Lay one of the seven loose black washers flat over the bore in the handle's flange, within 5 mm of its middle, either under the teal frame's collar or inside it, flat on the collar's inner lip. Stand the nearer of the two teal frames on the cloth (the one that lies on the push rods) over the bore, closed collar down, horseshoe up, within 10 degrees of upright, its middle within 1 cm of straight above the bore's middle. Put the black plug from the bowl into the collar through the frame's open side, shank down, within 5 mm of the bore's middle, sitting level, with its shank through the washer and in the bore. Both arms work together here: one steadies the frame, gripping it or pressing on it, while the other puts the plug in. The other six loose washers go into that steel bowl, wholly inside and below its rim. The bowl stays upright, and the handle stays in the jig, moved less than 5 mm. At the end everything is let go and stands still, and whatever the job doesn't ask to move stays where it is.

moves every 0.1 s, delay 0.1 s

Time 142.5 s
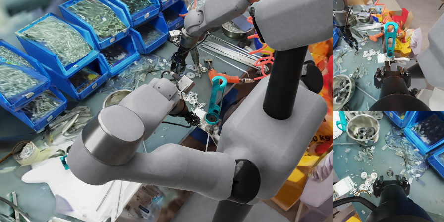C551 R511744501470595492474500597056e595611480 L530714415539585536567501426054e476603315

R493521500
R494515500
R494511500
R495510499
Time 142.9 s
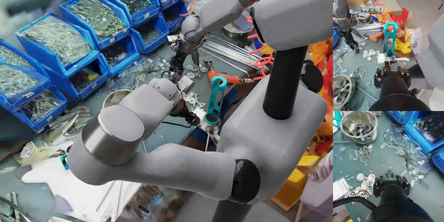C551 R509750501470595492474500597056e591615482 L530714415539585536567501426054e476603315

R497505499500500500474
R499502500500501500474
R499501500500501500482
R499501499500500500484
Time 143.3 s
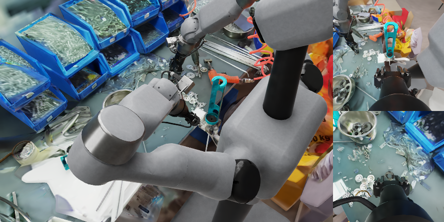C551 R508753501470595492475500597046e589616482 L530714415539585536567501426054e476603315

R499501499500500500484
R500501499500500500484
R503490500
R506480501
R507475503
R509478502
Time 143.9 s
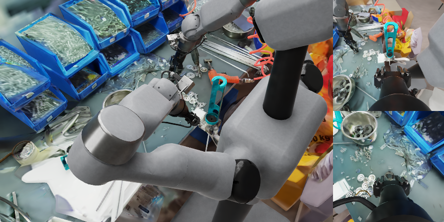C551 R508748501470595492475500597046e592614481 L530714415539585536567501426054e476603315

R506488501
R503496500
R502500499
R502500499
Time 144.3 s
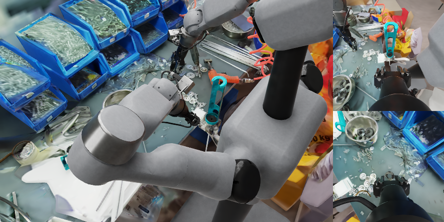C551 R510743502470595492475500597046e594611480 L530714415539585536567501426054e476603315

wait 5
R490495492500500501490
R479490483500500502490
R463483471499499504490
R455479465499499504490
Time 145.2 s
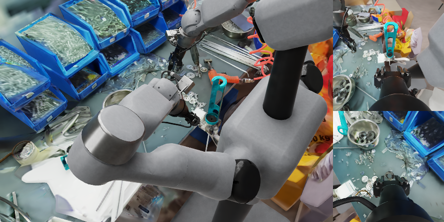C551 R505741497468594492476500597046e592609479 L530714415539585536567501426054e476603315

R452478463499499504490e474487484
R453479462499499505490e472487481
R453481465500499505490
R452483463500499505490
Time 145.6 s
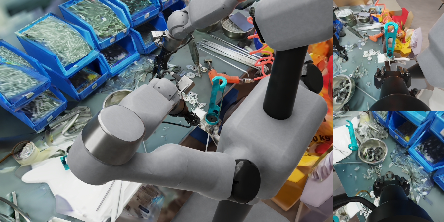C551 R486732482463592490475501597046e582606473 L530714415539585536567501426054e476603315

R451489462499500504490
R451494462499500504490e465502484
R452501464499500504490e465507486
R453506466500499505490
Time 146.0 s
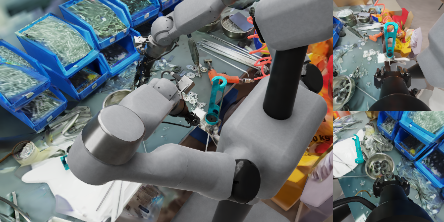C551 R469728469458590489475501597046e572605468 L530714415539585536567501426054e476603315

R465517475500500503490
R476524482
R486526491
R490525493e491524511
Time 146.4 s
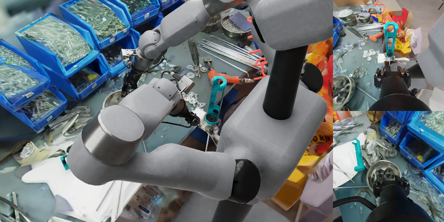C551 R455736458455588489475500597046e560612465 L530714415539585536567501426054e476603315

R494514497e498517511
R497504498
R497497500
R498498500
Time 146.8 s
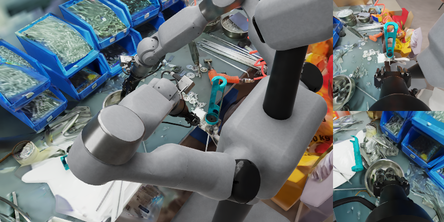C551 R453741456455588488475500597046e558617468 L530714415539585536567501426054e476603315

R498498500
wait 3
R499500500500500501514
R499500500500500500511
R501501500499499500508
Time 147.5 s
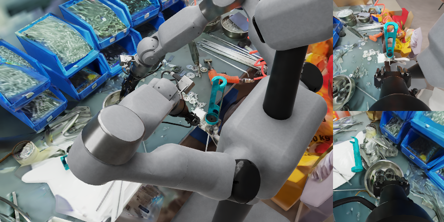C551 R452740457454588489475499597051e558617468 L530714415539585536567501426054e476603315

hold
hold
hold
hold
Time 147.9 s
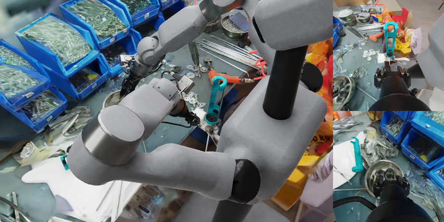C551 R453740456454588488475500597055e559617468 L530714415539585536567501426054e476603315

R504486503
R507472506
R521466519501502498500
R537472528501504496500
R546486536501505495500
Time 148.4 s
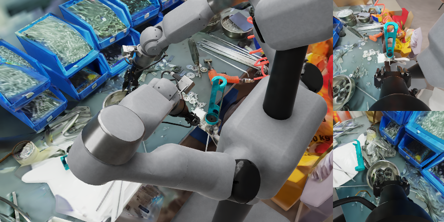C551 R459730462455589489477500597055e566611468 L530714415539585536567501426054e476603315

R548497537501505494500
R549504539500505493500e520485498
R546504541500505494500e515484494
R543506545502506494500
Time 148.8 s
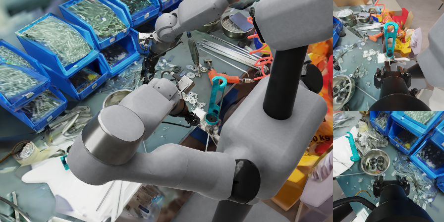C551 R478729478462592493484501599055e577605470 L530714415539585536567501426054e476603315

R542508546501506494500
R541509546500505494500
R539509549501506495500e501497497
R538509549501506495500e495496495
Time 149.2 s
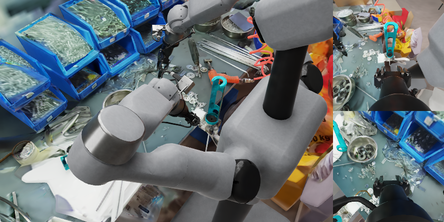C551 R495733496470595496492502600055e582604472 L530714415539585536567501426054e476603315

R539508550502505494500
R538512549502505495500
R538517546501505495500
R529519535500503497500e494512507
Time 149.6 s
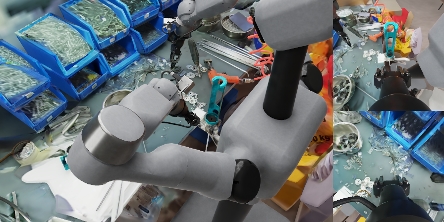C551 R511737516477597500499500600055e582605472 L530714415539585536567501426054e476603315

R520519526e492511506
R511511512
R505504504
hold
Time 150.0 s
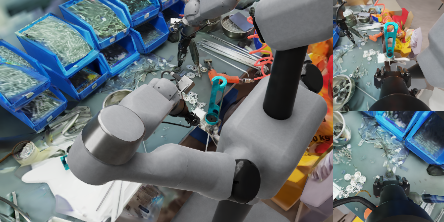C551 R518743524479598500501500600055e580609475 L530714415539585536567501426054e476603315

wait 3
R497512501
R494524502
R496524501
R496515501
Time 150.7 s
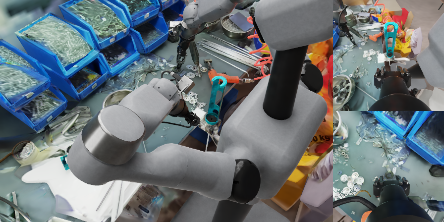C551 R517749525479598500500500600055e578612477 L530714415539585536567501426054e476603315

R496508501
R497506500
R498502500
hold
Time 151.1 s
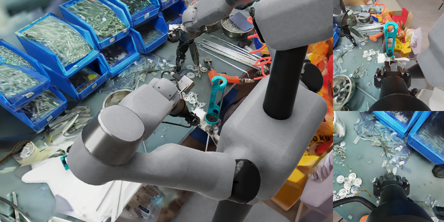C551 R516752525479598500501500600055e577615478 L530714415539585536567501426054e476603315

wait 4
R499499499
R499499499500500500474
R500499499500500500474
R500500499499500500482
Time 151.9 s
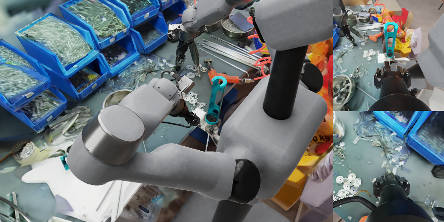C551 R516752525479598501501499600047e577615478 L530714415539585536567501426054e476603315

R500500499499500500484
R500500499500500500484
R501500499500500500484
R503489499
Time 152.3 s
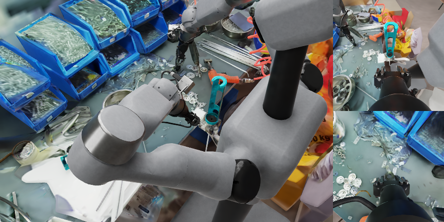C551 R516752525479598500501500600046e577615477 L530714415539585536567501426054e476603315

R505479499
R506474503
R507476502
R505486501
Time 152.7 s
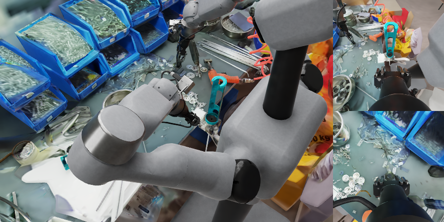C551 R517745525478598500500500600046e579611476 L530714415539585536567501426054e476603315

R502495501e498496496
R503500501
R502500501
R502500501
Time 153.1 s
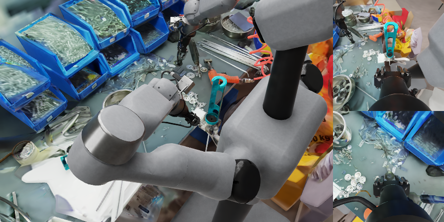C551 R518742525478598500500500600046e580609474 L530714415539585536567501426054e476603315

hold
hold
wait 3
R490496487500500501490
R480493475500500503490
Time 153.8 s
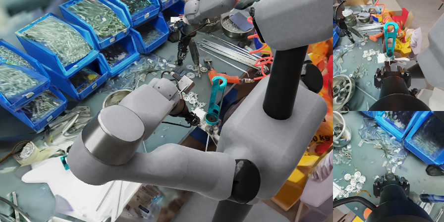C551 R518742524479598500501500600046e579608474 L530714415539585536567501426054e476603315

R467489458500499505490
R462487449500500505490
R459485442499499505490e490482479
R460486443500499505490e489484480
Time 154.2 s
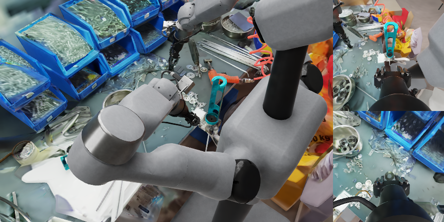C551 R504738508472596501502500600046e578603469 L530714415539585536567501426054e476603315

R460486445500499505490
R460486444500499505490
R460487445500499505490
R460488444500499505490e492497491
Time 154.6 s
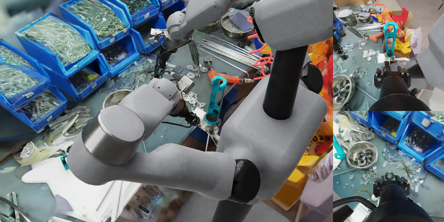C551 R487732486465594501502500600046e573598461 L530714415539585536567501426054e476603315

R460490445500499505490e491502496
R459493442499499505490
R460499443500499505490
R459502444500499506490e479514500
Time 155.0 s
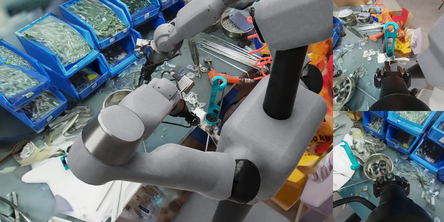C551 R470728464457590501502500600046e568598457 L530714415539585536567501426054e476603315

R469514455500499504490e481524512
R476524465499499502490
R485528481
R490527489e488529517
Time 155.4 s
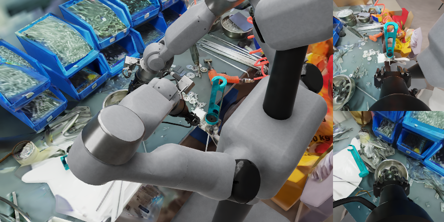C551 R458734448453588501501500600046e559605458 L530714415539585536567501426054e476603315

R496515497e498522519
R498505497
R497498499
R498499501
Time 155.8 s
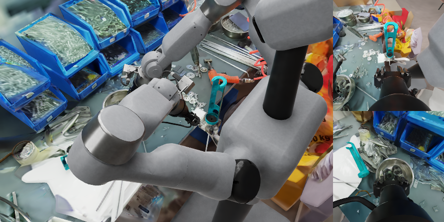C551 R457740446453588501501500600046e556611462 L530714415539585536567501426054e476603315

hold
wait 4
R500500500500500500514
R500500500500500500511
R500500500500500500508
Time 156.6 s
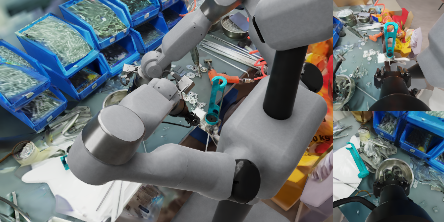C551 R456740446453588501501500600051e556612462 L530714415539585536567501426054e476603315

hold
hold
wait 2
R504485504
R507469509
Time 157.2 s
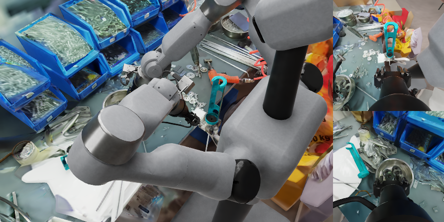C551 R457739446453588501501499600056e558611463 L530714415539585536567501426054e476603315

R516459523e540483516
R527461533e549484519
R534471542
R536477544
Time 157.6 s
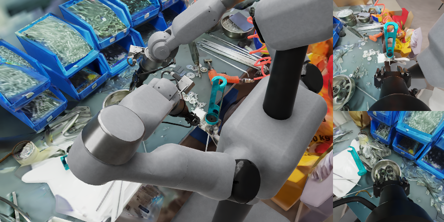C551 R465724457453588501501499600056e572605468 L530714415539585536567501426054e476603315

R532486538
R524488527e522484493
R513494511e507485489
R504498505
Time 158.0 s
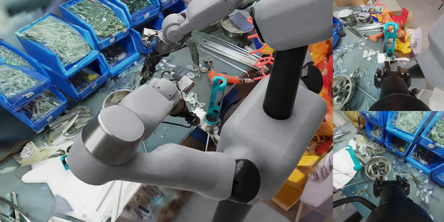C551 R476718471453588501501500600056e586600470 L530714415539585536567501426054e476603315

R501501498
R501501499
R501501499
R501501499
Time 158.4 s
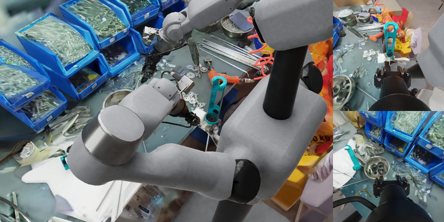C551 R476718472453588501501499600056e586599469 L530714415539585536567501426054e476603315

hold
hold
hold
hold
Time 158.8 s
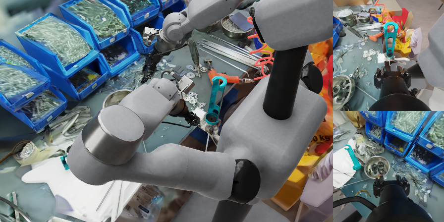C551 R476718472453588501501500600056e586599469 L530714415539585536567501426054e476603315

hold
hold
hold
hold
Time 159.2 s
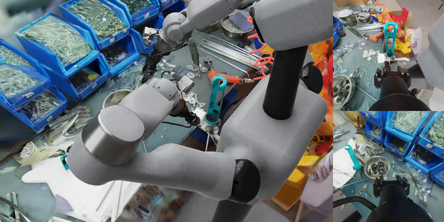C551 R476718472453588501501500600056e586599468 L530714415539585536567501426054e476603315

done
